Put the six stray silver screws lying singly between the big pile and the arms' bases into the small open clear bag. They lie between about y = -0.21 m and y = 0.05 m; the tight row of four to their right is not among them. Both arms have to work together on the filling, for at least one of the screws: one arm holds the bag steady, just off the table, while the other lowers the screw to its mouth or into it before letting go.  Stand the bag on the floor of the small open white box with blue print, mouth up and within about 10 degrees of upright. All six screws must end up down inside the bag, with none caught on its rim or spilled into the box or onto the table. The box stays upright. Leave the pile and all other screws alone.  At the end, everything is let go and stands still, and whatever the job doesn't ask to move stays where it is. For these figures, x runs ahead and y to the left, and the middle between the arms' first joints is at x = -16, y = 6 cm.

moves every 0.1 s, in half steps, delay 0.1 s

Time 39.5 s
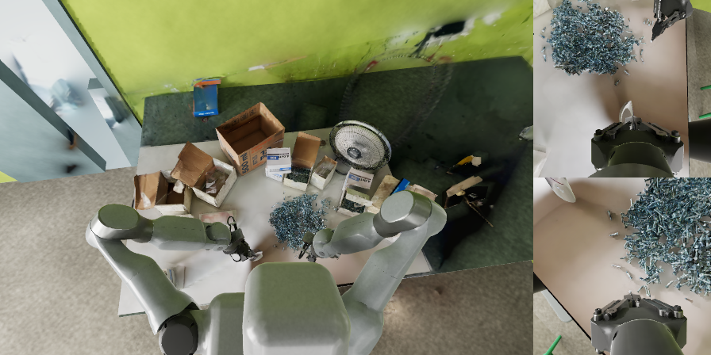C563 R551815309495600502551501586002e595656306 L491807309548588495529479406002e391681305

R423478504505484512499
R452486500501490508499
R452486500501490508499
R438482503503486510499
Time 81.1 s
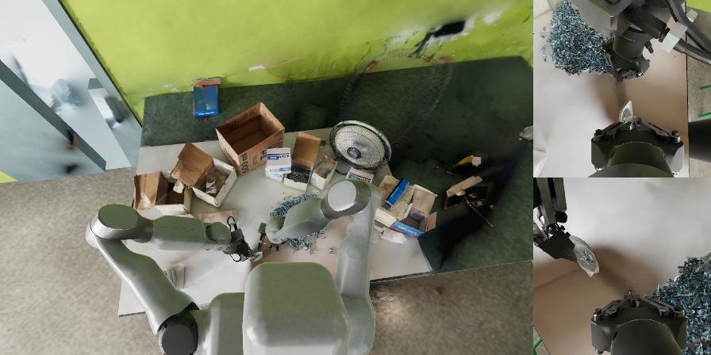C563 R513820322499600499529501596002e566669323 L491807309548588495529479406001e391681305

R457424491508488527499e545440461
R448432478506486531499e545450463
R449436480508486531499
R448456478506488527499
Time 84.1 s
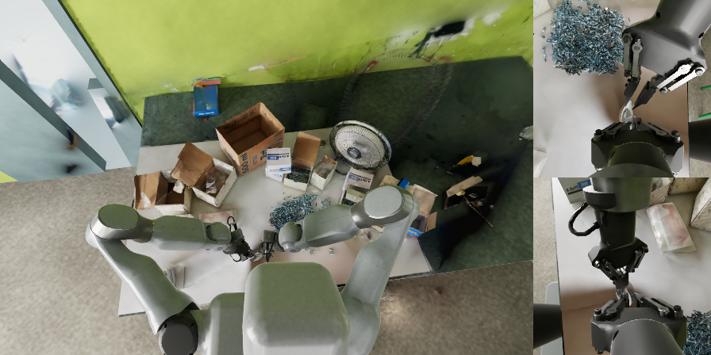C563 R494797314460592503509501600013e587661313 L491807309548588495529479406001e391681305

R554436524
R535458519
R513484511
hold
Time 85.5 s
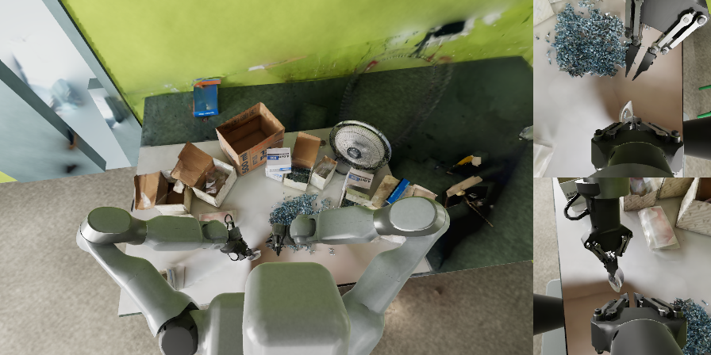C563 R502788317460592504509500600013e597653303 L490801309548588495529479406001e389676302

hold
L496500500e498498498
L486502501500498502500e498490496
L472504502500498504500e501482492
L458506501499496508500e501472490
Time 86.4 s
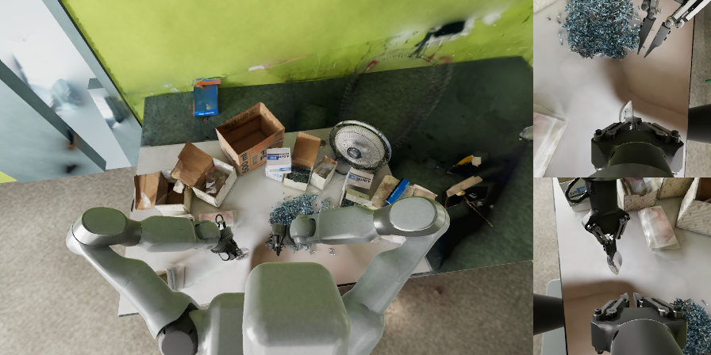C563 R502788317460592504509500600013e597653303 L475802310540592497535481408001e390667297

L393496504499486518500e507436462
L383492503499482518500e507434456
L377484503501478518500e508432448
L372478498501476518500e509432440
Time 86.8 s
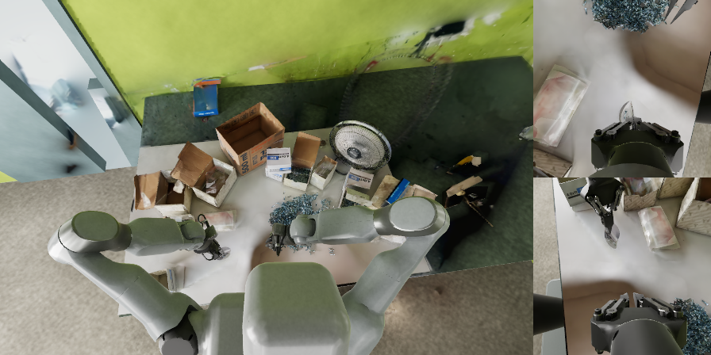C563 R502788317460592504509500600013e597653303 L454801311529596500547486413001e391654290

L372470494501472516500e509434433
L370466490503468514500e510436425
L373460482503466512500e510440417
L380456475503464510500e511444411
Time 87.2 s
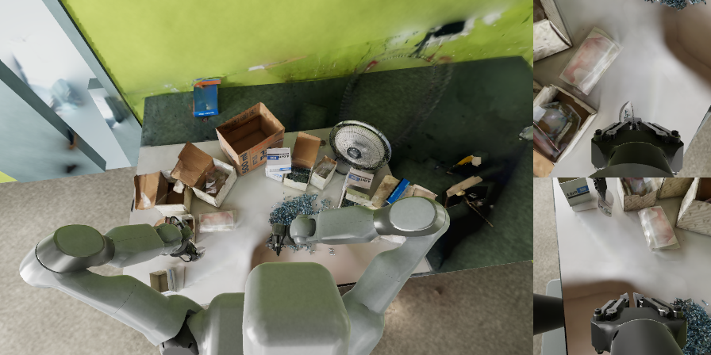C563 R502788317460592504509500600013e597653303 L428795309518598506565492424001e393641276

L388454471507460509500e511452407
L396456464508458505500e512458401
L409458457508458501500e510466398
L419460456510458499500e512474397
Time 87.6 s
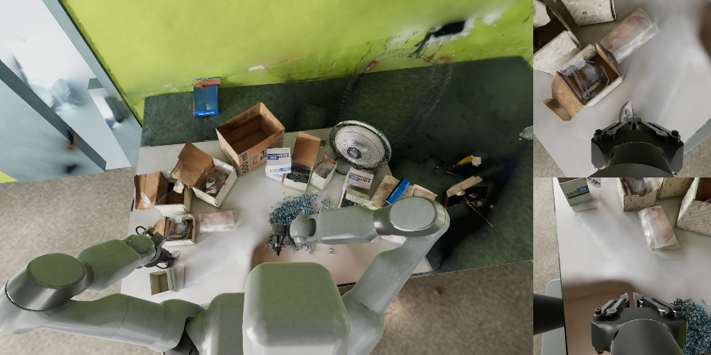C563 R502788317460592504509500600013e597653303 L406786303511598514584499445001e395632257

L433466453512458495500e512482397
L448472452513458493500e512490399
L460478451513460491500e512498401
L473482454513462487500e511504405
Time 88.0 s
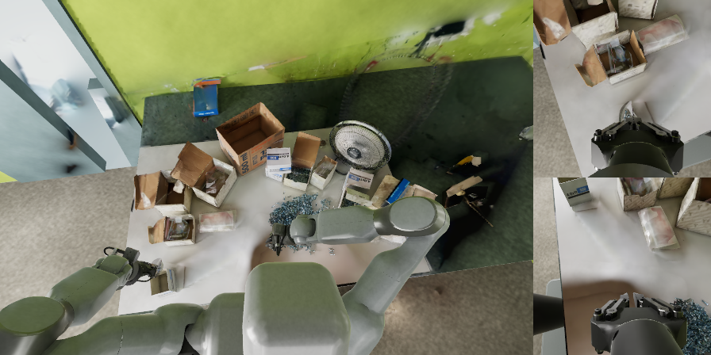C563 R502788317460592504509500600013e597653303 L393780293509596525596499472001e397629236

L483488459513464487500e511510411
L489492465513466487500e510514419
L498494468513470485500e510516425
L502498474513474485500e509518433
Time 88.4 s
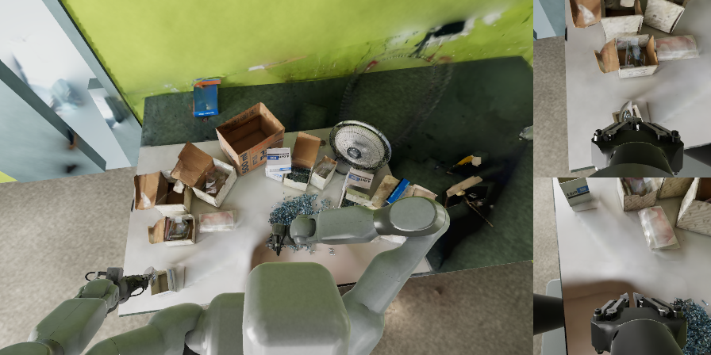C563 R502788317460592504509500600013e597653303 L390777286510593536599491496001e399631219

L504500478511476487500e508520442
L507500485509480489500e508518452
L507500488509484491500e507514462
L507502492507488492500e504512472
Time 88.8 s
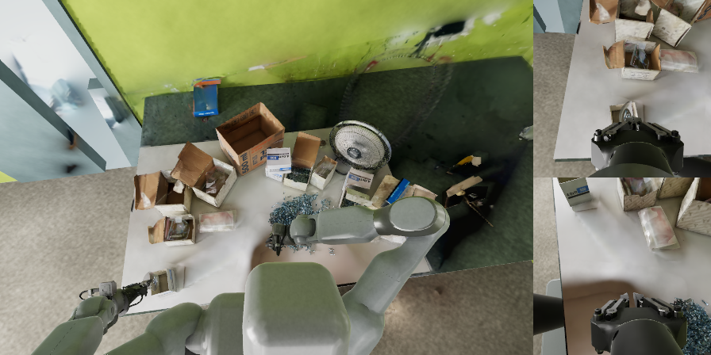C563 R502788317460592504509500600013e597653303 L391777282512589544598482510001e400634208

L504502494504494496500e503508484
Le502502494
hold
hold
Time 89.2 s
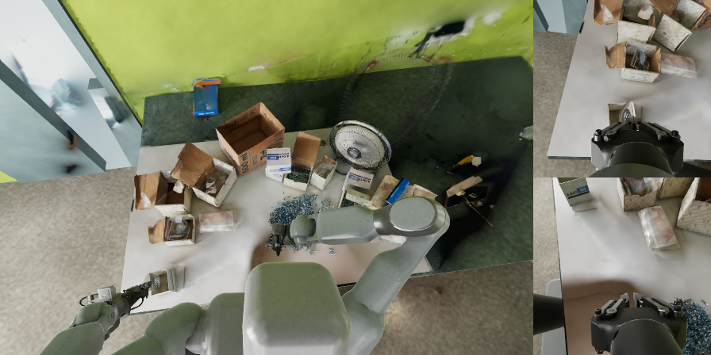C563 R502788317460592504509500600013e597653303 L392778281512587547597479514001e400636205

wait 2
L503528508
L507556517
L509556515
L502556506
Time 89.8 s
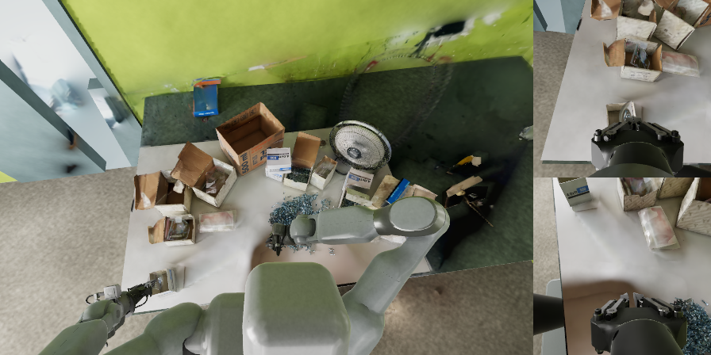C563 R502788317460592504509500600013e597653303 L393784283512587547597479513001e393641207

L496566502
L498570500
L496544498
L496536498
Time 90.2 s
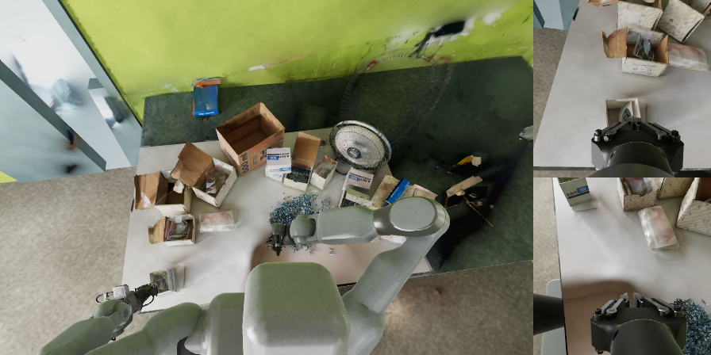C563 R502788317460592504509500600013e597653303 L393796283513587547597479513001e383650212

L494536500
L498536500
L494528500
L496524500
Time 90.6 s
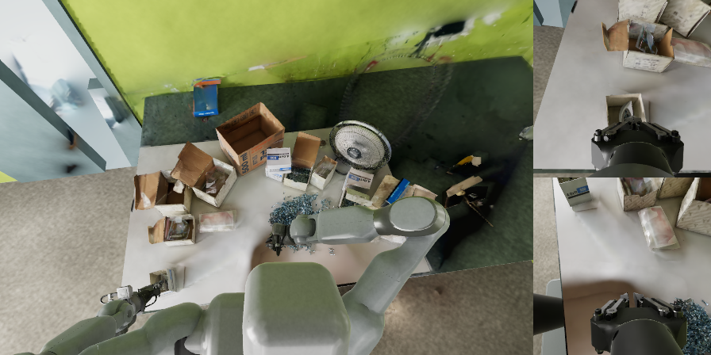C563 R502788317460592504509500600013e597653303 L393803283513587547597479513001e378655215

L496520500
L496516500
L496512500
L496512500
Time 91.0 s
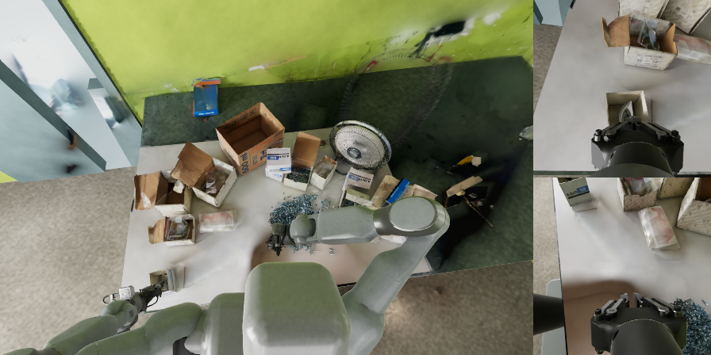C563 R502788317460592504509500600013e597653303 L393806283513587547597479513001e375658216

L496512500
L496512500
L496510502
L498506502
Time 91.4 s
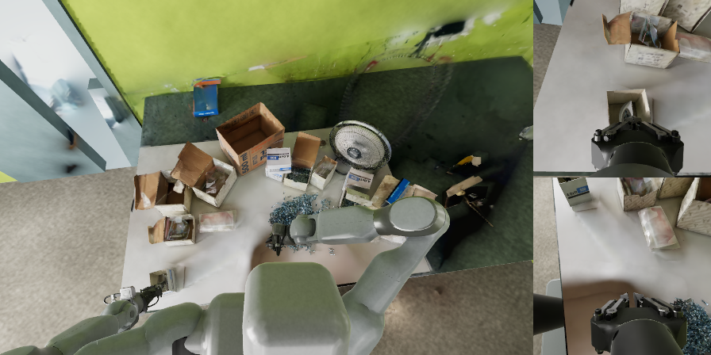C563 R502788317460592504509500600013e597653303 L393809283513587547597479513001e374660217

L496502500
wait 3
L498502500500498500514
L498500500500498500510
L500500500498498500507
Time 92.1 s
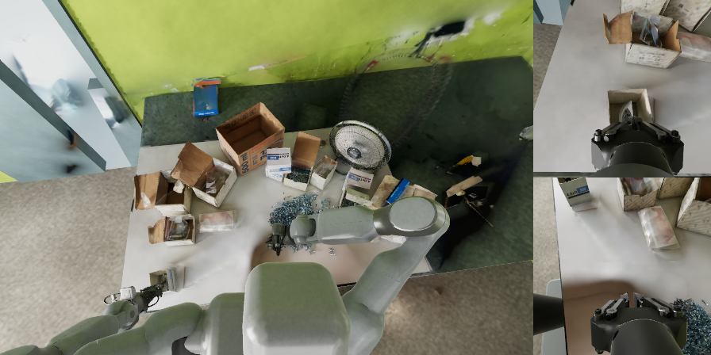C563 R502788317460592504509500600013e597653303 L393809283512587547597479514007e374660217

hold
L496468502
L492438499
L496436496
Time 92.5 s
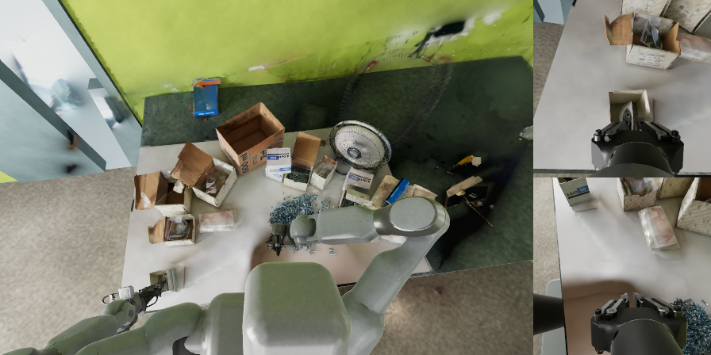C563 R502788317460592504509500600013e597653303 L392805283512588547597479515011e377657216

L505448490
L510448473
L511442459
L510466471
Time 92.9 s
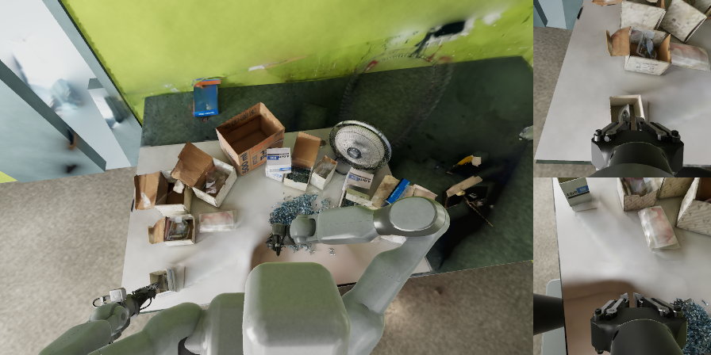C563 R502788317460592504509500600013e597653303 L392793280512587547597479514011e386647210

L507492488
L504502496
L502502496
L504502498
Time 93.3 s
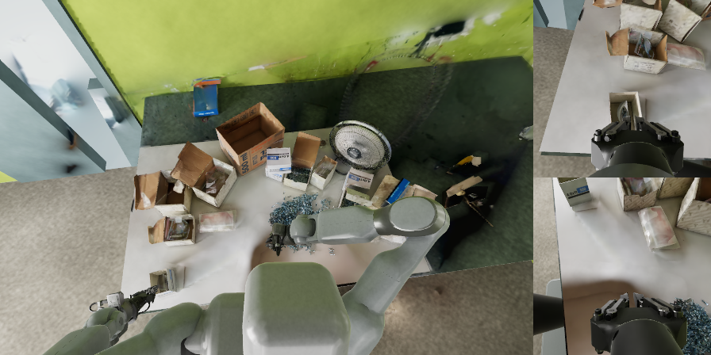C563 R502788317460592504509500600013e597653303 L392790277511587547597479515011e390642209

L502502498
hold
hold
hold
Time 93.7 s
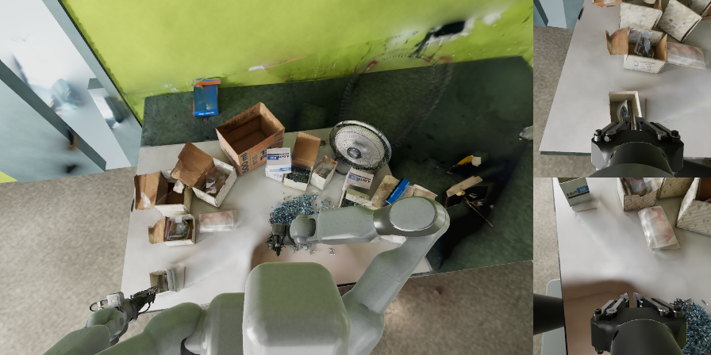C563 R502788317460592504509500600013e597653303 L393790277512588547597479515011e390642209

hold
hold
hold
hold
